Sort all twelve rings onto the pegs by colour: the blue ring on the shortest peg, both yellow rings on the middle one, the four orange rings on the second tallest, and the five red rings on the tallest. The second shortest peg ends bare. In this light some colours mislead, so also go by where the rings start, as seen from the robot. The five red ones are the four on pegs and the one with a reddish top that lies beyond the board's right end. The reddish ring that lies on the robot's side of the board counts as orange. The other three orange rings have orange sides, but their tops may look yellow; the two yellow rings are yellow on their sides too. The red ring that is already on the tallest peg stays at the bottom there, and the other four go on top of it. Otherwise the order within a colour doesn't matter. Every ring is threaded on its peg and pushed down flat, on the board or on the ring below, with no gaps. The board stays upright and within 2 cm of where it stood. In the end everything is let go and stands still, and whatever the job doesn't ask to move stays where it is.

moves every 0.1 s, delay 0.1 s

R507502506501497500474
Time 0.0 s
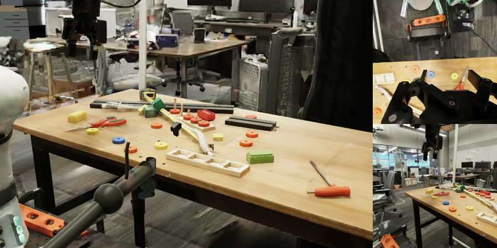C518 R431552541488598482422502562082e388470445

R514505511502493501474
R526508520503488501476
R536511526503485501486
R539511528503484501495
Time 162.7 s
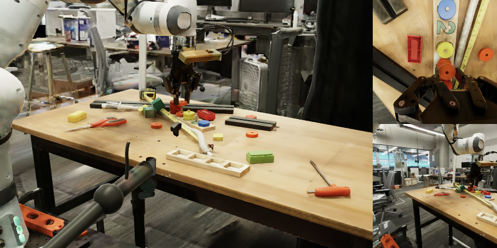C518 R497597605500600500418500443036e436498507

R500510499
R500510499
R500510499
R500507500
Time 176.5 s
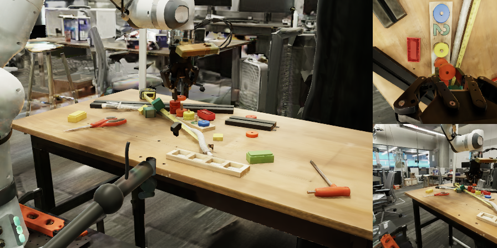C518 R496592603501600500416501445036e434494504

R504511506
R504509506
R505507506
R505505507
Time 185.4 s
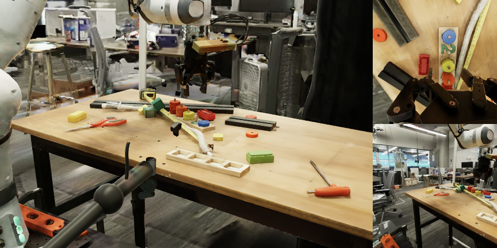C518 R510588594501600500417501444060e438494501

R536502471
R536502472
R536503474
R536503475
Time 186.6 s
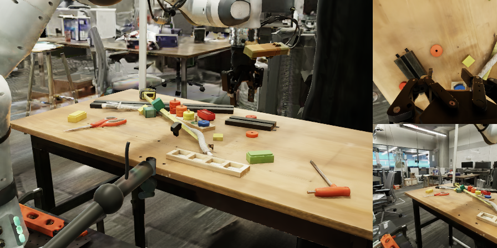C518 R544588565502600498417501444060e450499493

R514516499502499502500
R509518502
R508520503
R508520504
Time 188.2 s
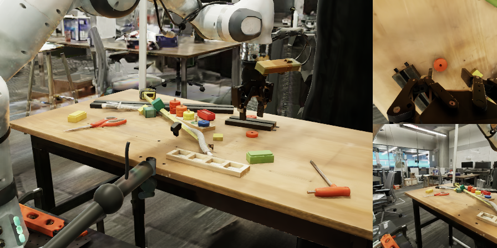C518 R548597562500600498417499444060e454504494

R504506505
R503504504
R502502503
R501500503
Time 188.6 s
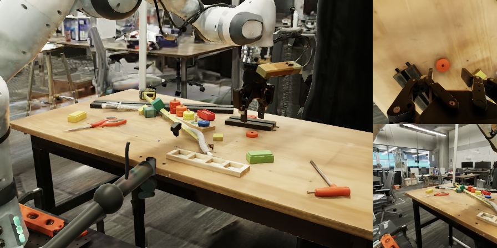C518 R549599563500600500417500444060e455505494

R500499502
hold
hold
hold
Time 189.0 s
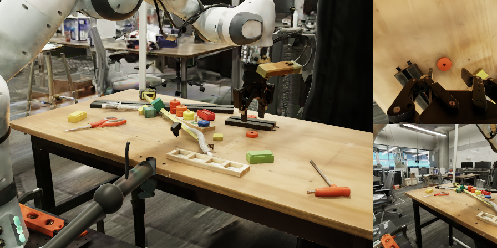C518 R549599564500600500418501443060e455505495

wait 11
R499506499
R499511500
R499517500
R500519501
R501515501
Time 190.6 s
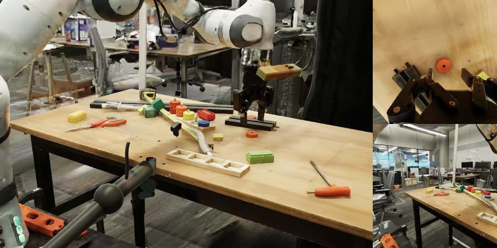C518 R549602563499600499418499443060e455506495

R502513502
R503511502
R503509502
R503509502
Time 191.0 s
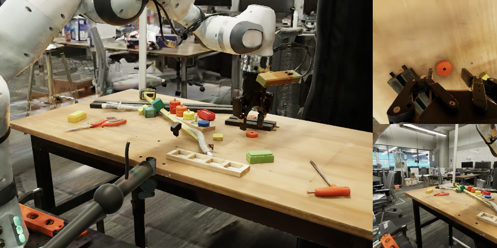C518 R549605563499600499418498443060e456508495

R502510502
R502509501
R502509501
R502507501
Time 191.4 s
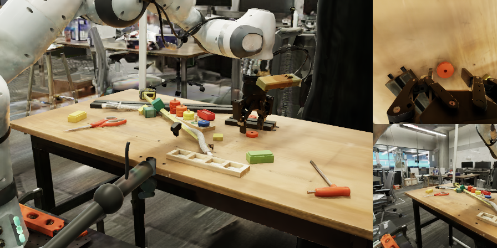C518 R549608563499600499418498443060e457509496

R502505501
R502503501
R502502501
R502502501
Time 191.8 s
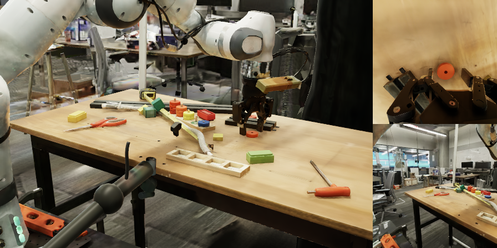C518 R549609564499600499418499443060e457509496

R502501500
R501501500
hold
hold
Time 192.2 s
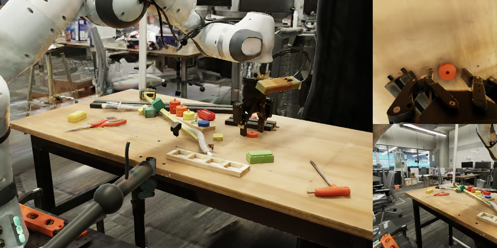C518 R550610564500600500418500443060e457509496

hold
hold
R500499499499500500460
R500499499499500500460
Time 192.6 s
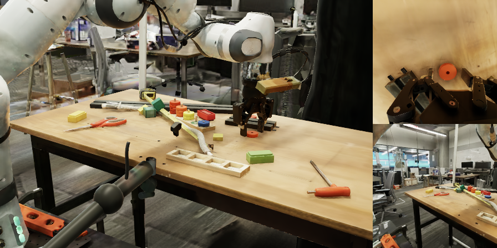C518 R550610564500600500418500443059e457509496

R500499499499500500460
R500499499499500500465
R500499499499500500474
R500499499499500500477
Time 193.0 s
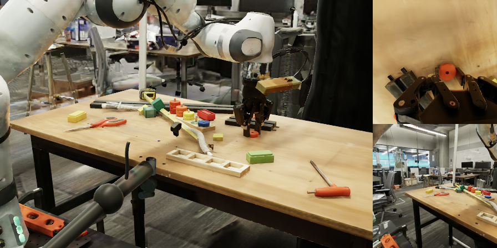C518 R550610564500600500418500443036e457509496

R499499499499500500477
R499499499500500500477
hold
hold
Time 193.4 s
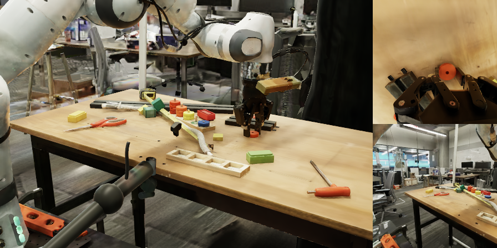C518 R550610564500600500418500443036e457509496

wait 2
R498490499
R497481498
R495464499
R493450500
R485446507
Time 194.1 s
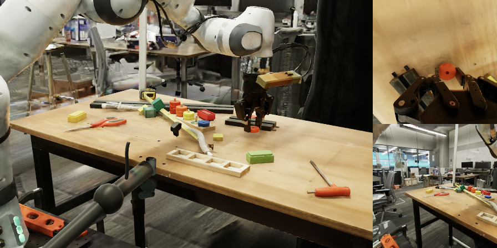C518 R550602564501600500418501443036e455506495

R479448515
R470465523
R464481529
R465494527
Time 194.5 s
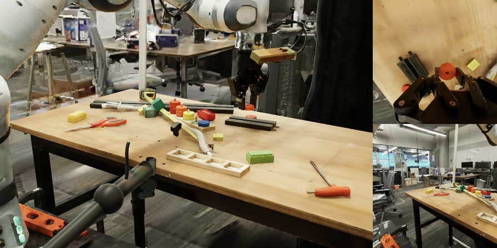C518 R544589568501600501417501444036e451501494

R463501526
R463503525
R462502526
R472501520
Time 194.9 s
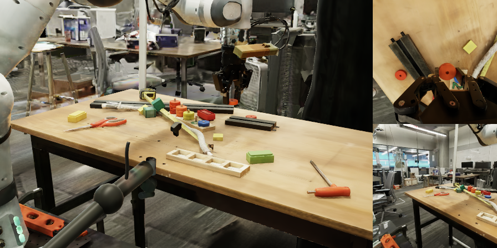C518 R533588577500600500418500443036e447498496

R472500521
R472500523
R467501528
R474501523
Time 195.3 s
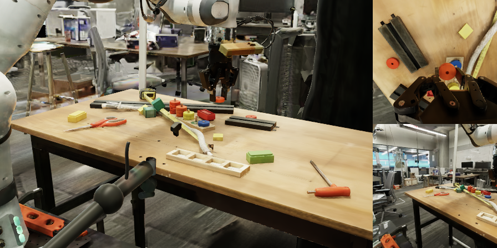C518 R524588583499600499418499443036e444496498

R473501524
R472501525
R468501528
R465501531
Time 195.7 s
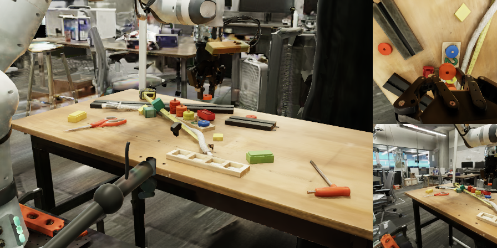C518 R514588590499600499418499443036e440495500

R464501532
R470501527
R475504523
R480505519
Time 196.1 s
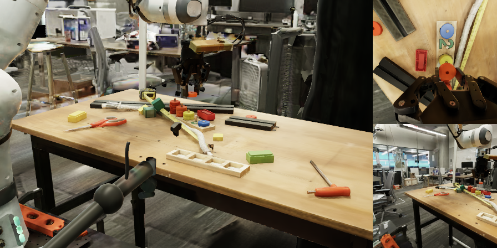C518 R503588599499600499418499443036e437495503

R484506517
R489506514
R493509511
R496512509
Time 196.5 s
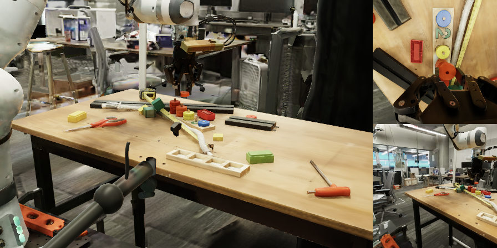C518 R498589603499600499418499443036e435495504

R498514508
R499514508
R499513509
R500514509
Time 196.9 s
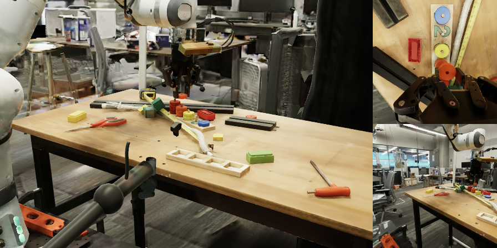C518 R496591603500600499418499443036e435495504

R501515509
R502514509
R502511508
R502508508
